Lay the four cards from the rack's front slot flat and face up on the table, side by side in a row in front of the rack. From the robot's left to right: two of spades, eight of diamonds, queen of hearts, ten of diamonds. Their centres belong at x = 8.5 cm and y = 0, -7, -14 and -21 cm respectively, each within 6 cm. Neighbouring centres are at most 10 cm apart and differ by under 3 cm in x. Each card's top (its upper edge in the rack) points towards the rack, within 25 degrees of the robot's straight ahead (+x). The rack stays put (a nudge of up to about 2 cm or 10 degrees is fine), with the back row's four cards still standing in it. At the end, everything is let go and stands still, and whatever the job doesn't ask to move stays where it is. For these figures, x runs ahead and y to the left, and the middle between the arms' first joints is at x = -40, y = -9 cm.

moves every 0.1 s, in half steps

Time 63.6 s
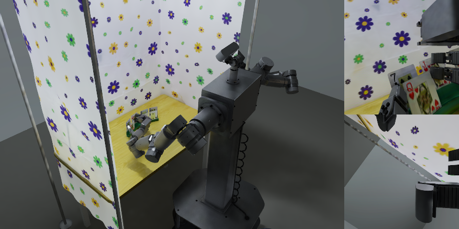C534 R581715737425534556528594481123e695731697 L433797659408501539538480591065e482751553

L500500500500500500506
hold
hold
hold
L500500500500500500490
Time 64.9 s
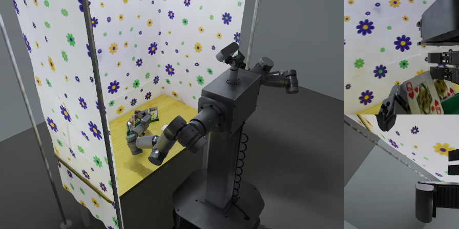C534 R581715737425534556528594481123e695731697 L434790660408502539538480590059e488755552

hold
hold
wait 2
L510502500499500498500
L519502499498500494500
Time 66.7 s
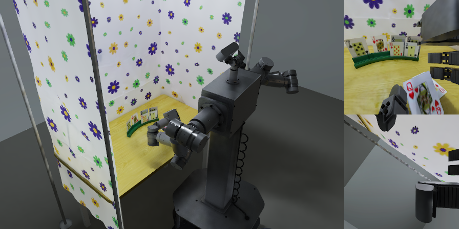C534 R581715737425534556528594481123e695731697 L486799656437571530530487595060e516762552

L465540516
L464532519
L461528518
L463528517
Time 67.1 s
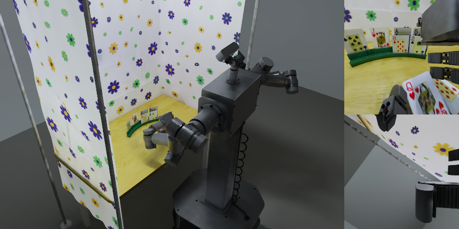C534 R581715737425534556528594481123e695731697 L479806660437572529529487595060e508759555

L472520513
L479512508
L489506505500500500523
L497500502500500500523
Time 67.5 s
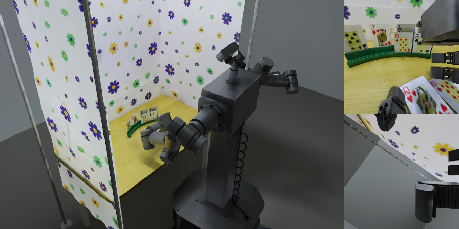C534 R581715737425534556528594481123e695731697 L475809662437572529529487595073e502756556

L500498500500500500508
hold
hold
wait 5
L506492501
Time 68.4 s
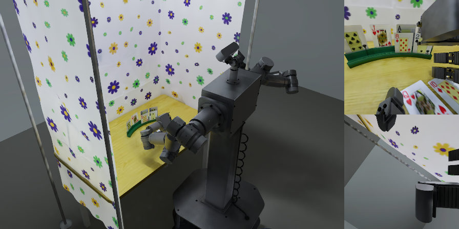C534 R581715737425534556528594481123e695731697 L475808662436572529529487595077e503757556

L511480502499502498500
L507464502
L498452501501500502500
L475450503509494513512
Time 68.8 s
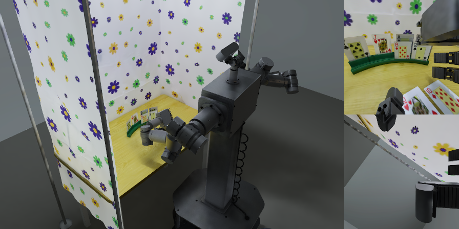C534 R581715737425534556528594481123e695731697 L475800662435570529529487595081e505757556

L454452504515490521512
L434460501517486527522
L418464500521482532518
L425468503518482529520
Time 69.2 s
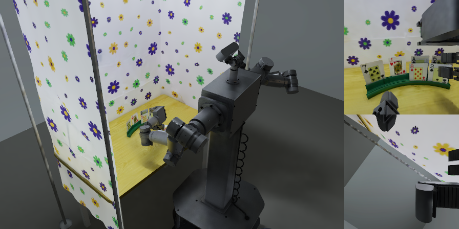C534 R581715737425534556528594481123e695731697 L460791663419550530522479595108e507759555

L433470507517484527515
L448484521512492516509
L459502532506496505500
L471504531
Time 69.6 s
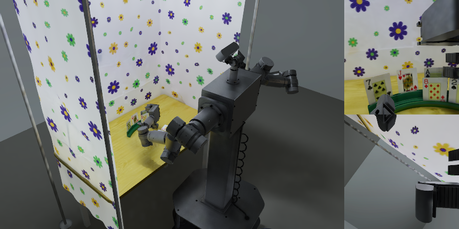C534 R581715737425534556528594481123e695731697 L450789668412538529519473594120e503756557

L478504528502502499500
L483506510500500500500
L485506493497496500500
L492508493
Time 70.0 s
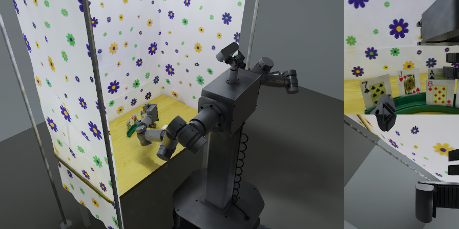C534 R581715737425534556528594481123e695731697 L446790670412539528519474595121e498753559

L495504496
hold
hold
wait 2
L500504503501502502500
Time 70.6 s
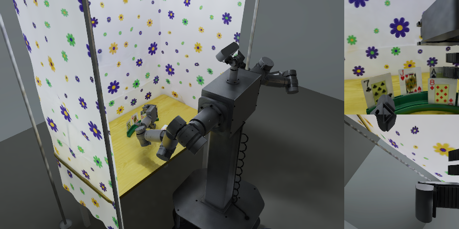C534 R581715737425534556528594481123e695731697 L446791669412538528519474595121e497753558

L498510504503506500500
L494508495
L488506487500498500500
L480504475500492500500
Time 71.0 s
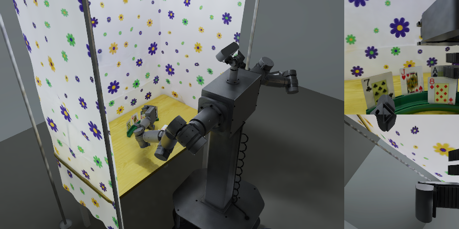C534 R581715737425534556528594481123e695731697 L444791668412538529519472594121e495753558

L471502464500490500500
L469504458500488500500
L467504455499488498500
L469504454499488498500
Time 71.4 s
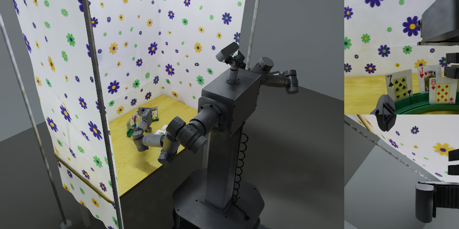C534 R581715737425534556528594481123e695731697 L437791659410538521511472595122e499758554

L470504452500488500500
L472504451500488500500
L474504447500488500500
L479502451500490500500
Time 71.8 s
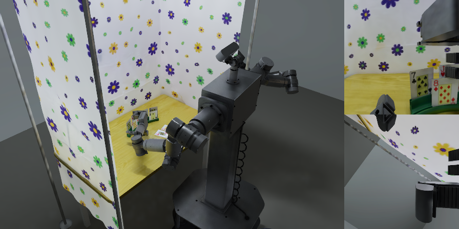C534 R581715737425534556528594481123e695731697 L431791648408538513502472596122e503763550

L484502455500490500500
L492502466500492500500
L498504477
L506494491
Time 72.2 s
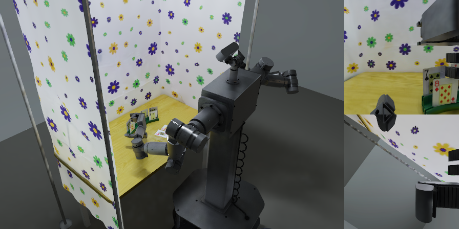C534 R581715737425534556528594481123e695731697 L429791642408538509498472596123e507766547

L512482503
L523486501500502500494
L534492495500504500494
L533506511499510513490
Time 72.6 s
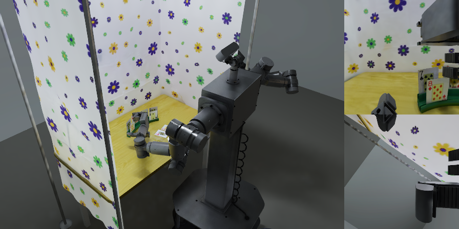C534 R581715737425534556528594481123e695731697 L434789642407536511501472596110e509766546

L524514527502518526490
L519524540501524532493
L515528551502526536489
L511524546501524532494
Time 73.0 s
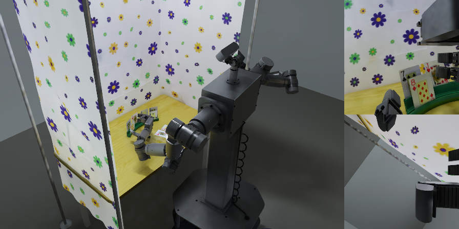C534 R581715737425534556528594481123e695731697 L439795651405511529526475593090e503765546

L509520540502520526493
L504512526501514519500
L499508516500508510500
L499504508
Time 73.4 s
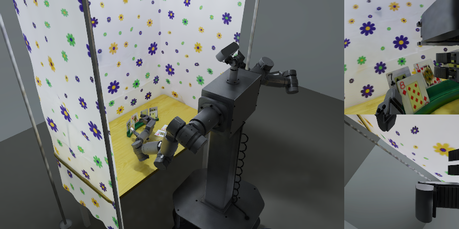C534 R581715737425534556528594481123e695731697 L440797656407499538537478590085e494761549

hold
hold
hold
L493500500499502498500
L487500499
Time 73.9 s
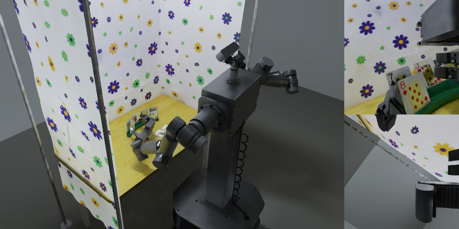C534 R581715737425534556528594481123e695731697 L439797657408499538538478590085e493760549

L478498504500502497500
L471500508
L473498507
L480498507
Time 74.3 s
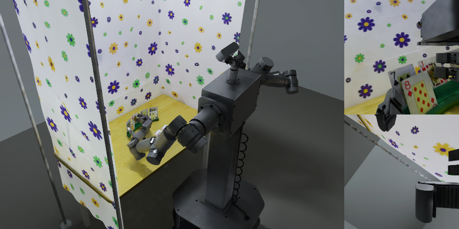C534 R581715737425534556528594481123e695731697 L435798658408501540539478590085e484754551

L489498505498500501483
L497498502498500501483
L500500500500500500505
hold
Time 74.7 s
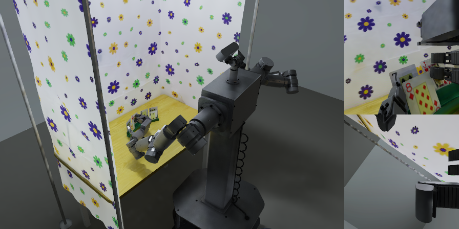C534 R581715737425534556528594481123e695731697 L433797658408501539538478590067e482751552

hold
hold
L500500500500500500490
L498500501500500500490
L504498502
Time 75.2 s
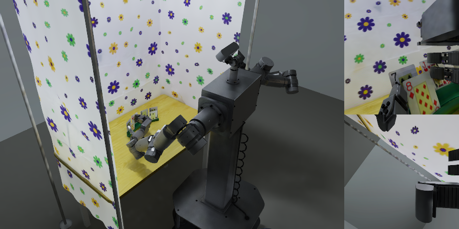C534 R581715737425534556528594481123e695731697 L433797658408500539538478590059e482751552

L508494504500500497500
L508482504
L506472501
L504470499
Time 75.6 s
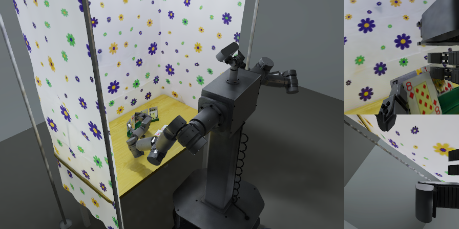C534 R581715737425534556528594481123e695731697 L434793659408502539538478590059e486755551

L504472499
L502484499
hold
hold
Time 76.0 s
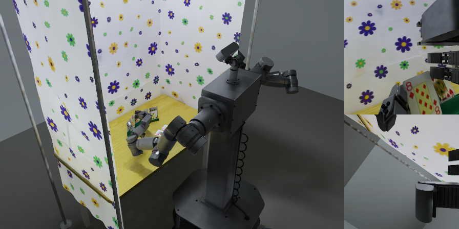C534 R581715737425534556528594481123e695731697 L434790659408501539538478590059e489757550

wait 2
L508502497499502498500
L515502494498502494500
L529504489495502486500
L541506482491502481500
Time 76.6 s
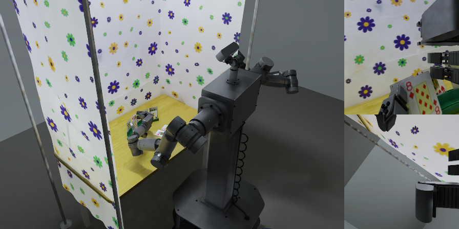C534 R581715737425534556528594481123e695731697 L439790657409510540537477590059e492760548

L558508478488502477500
L570510474486502471500
L584512466484504465500
L593512462482506459500
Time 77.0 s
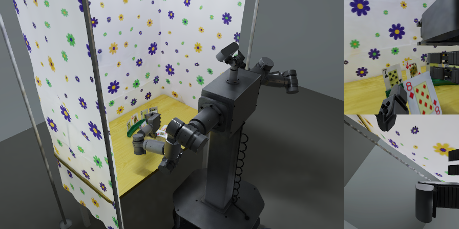C534 R581715737425534556528594481123e695731697 L455792650416539539533479592059e503766544

L596512462481506457500
L596512462481504457500
L584512466483504463500
L572514470485504469500
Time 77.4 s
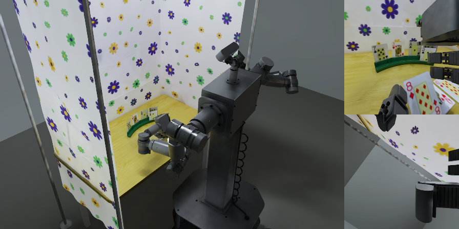C534 R581715737425534556528594481123e695731697 L473795643432565535530482594059e511768542

L522528489491502481500
L476542508498498494500
L461538514
L466532518
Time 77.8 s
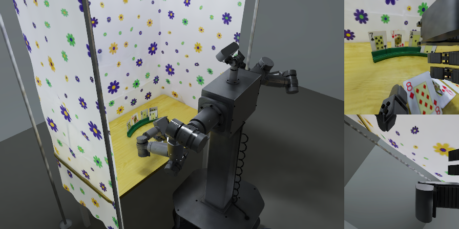C534 R581715737425534556528594481123e695731697 L472803643438572532529483594059e507767544

L464528519
L463526517
L472518513
L481512509
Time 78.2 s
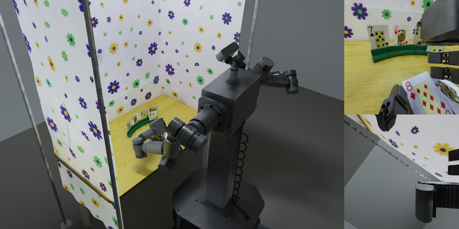C534 R581715737425534556528594481123e695731697 L466808646438572532529483594059e500764547

L491506504500500500523
L496500501500500500523
L500500500500500500509
hold
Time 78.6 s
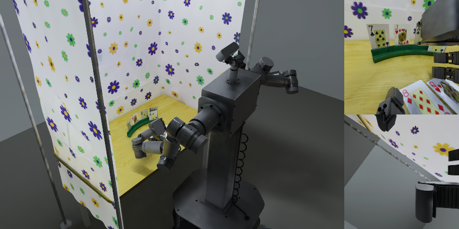C534 R581715737425534556528594481123e695731697 L465809647438572532529483594077e499763547

hold
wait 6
L506488501500502500500
L511476502
L508458507
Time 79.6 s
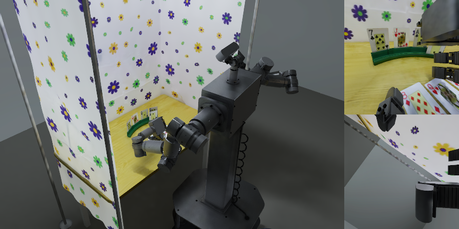C534 R581715737425534556528594481123e695731697 L466805647438572532529483594078e500763547

L503444510502500503500
L499442546513492521520
L499446577518484534520
L506452587519482536526
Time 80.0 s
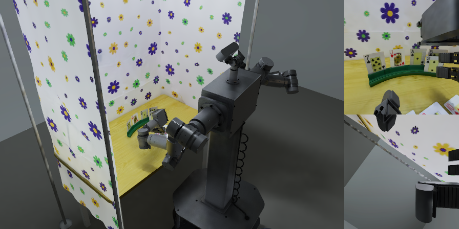C534 R581715737425534556528594481123e695731697 L466792659424556533526479594102e506762551

L507456591523484538520
L499474580516490525514
L489488570508494511508
L482500553504498505500
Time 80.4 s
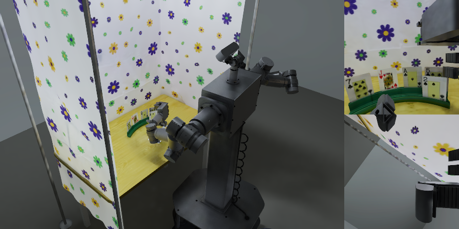C534 R581715737425534556528594481123e695731697 L465788675414538533524473593120e508755558

L483512537
L482510513
L485508493499496498500
L492508493
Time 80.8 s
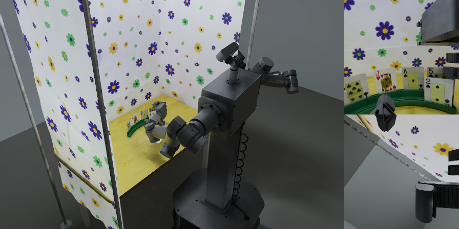C534 R581715737425534556528594481123e695731697 L462790678413539532523473594121e504751561

L496504498
hold
hold
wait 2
L500506500
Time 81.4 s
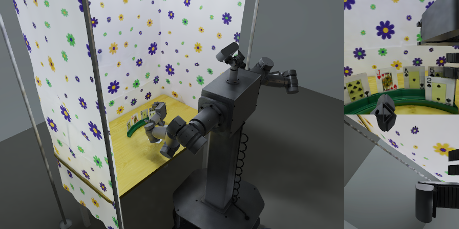C534 R581715737425534556528594481123e695731697 L461790678413539531522474594121e504752561

L500510500501502502500
L494508495
L486506488500498500500
L470504480500494500500
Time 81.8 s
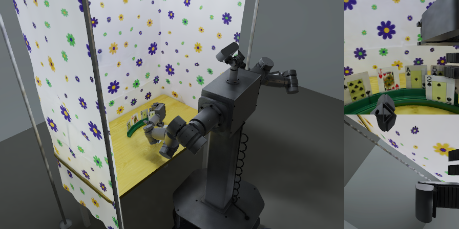C534 R581715737425534556528594481123e695731697 L459791676413537532522473594122e502752560

L460504472500492500500
L454504467500490500500
L451504467499490498500
L453504463499490498500
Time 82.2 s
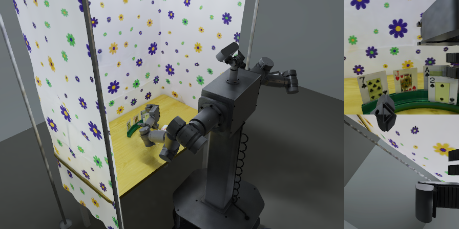C534 R581715737425534556528594481123e695731697 L450791670411538526516473595123e502755558

L454502461500490500500
L458504459500490500500
L458502456500490500500
L461502454500490500500
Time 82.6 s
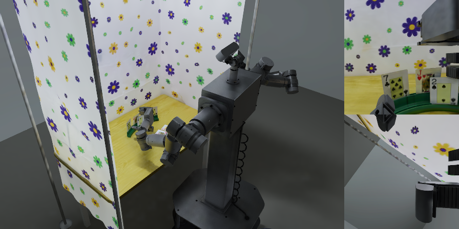C534 R581715737425534556528594481123e695731697 L439791660409537518508472596123e503759554

L465504452500490500500
L469504451499490498500
L471502450499490498500
L475504449500492500500
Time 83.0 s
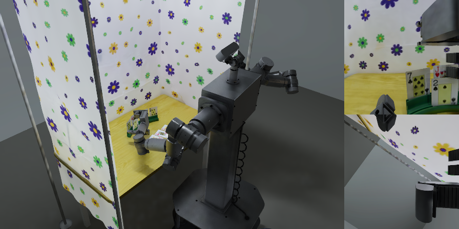C534 R581715737425534556528594481123e695731697 L432791649408538512501472596123e505763549

L479504451500492500500
L488502464
L497502475500496500500
L505494489
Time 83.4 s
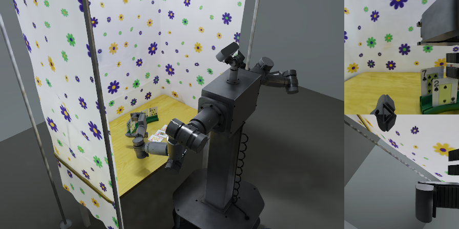C534 R581715737425534556528594481123e695731697 L430791642408538508497472596123e507766546

L512484503502502499500
L524486502500504500493
L534492495500502500493
L534506510499510513492
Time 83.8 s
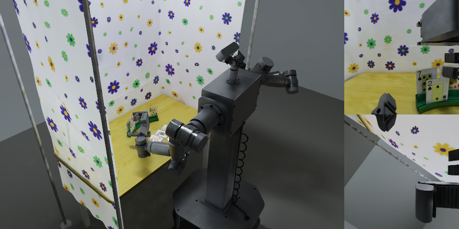C534 R581715737425534556528594481123e695731697 L435789643407536510500472596110e510767545

L527516527500520524490
L521524539502526530492
L515526548502528536489
L513524545501524532496
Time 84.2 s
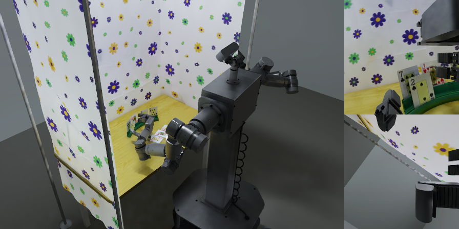C534 R581715737425534556528594481123e695731697 L440795652405511529526475593091e502765545

L511520539500522527493
L504516526500514517500
L495508516501506512500
L496504508501504504500
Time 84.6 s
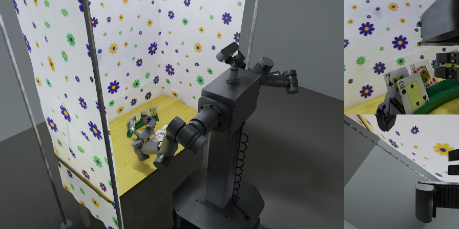C534 R581715737425534556528594481123e695731697 L441797657408499538538479590085e494761548

hold
hold
hold
hold
L493500500
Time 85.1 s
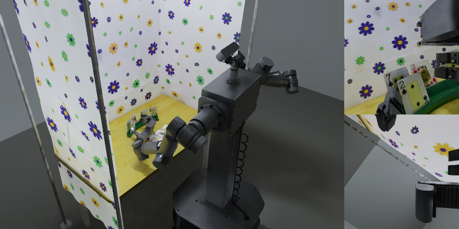C534 R581715737425534556528594481123e695731697 L441798657408499539538478590085e493760549

L487500502
L478498507
L470498510498500501500
L474500509
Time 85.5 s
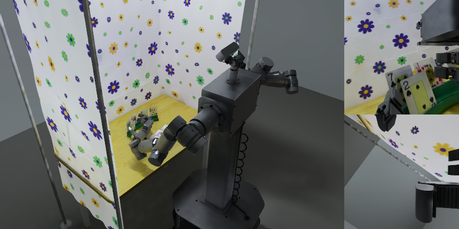C534 R581715737425534556528594481123e695731697 L436798658408499539538479590085e487755551

L481498509
L491498504500500500483
L496498501500500500483
L500500500500500500505
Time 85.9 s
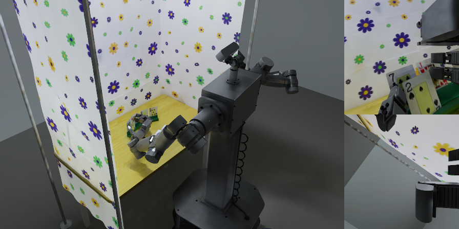C534 R581715737425534556528594481123e695731697 L434797659408499539538479590067e483752552

hold
hold
hold
L500500500500500500490
L500500500500500500490
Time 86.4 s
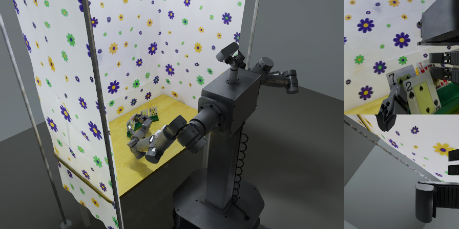C534 R581715737425534556528594481123e695731697 L434797659408499539538479590060e483752552

hold
hold
hold
hold
L505498504500502497500
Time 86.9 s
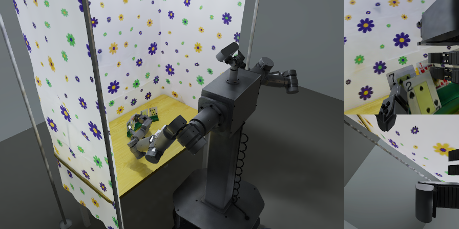C534 R581715737425534556528594481123e695731697 L434797659408499539538479590059e483752552

L509494506
L507480502
L504472499
L504470499
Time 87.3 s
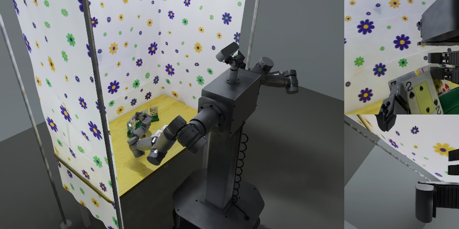C534 R581715737425534556528594481123e695731697 L435793659408500539538478590059e487755551

L503470500
L503484500
hold
hold
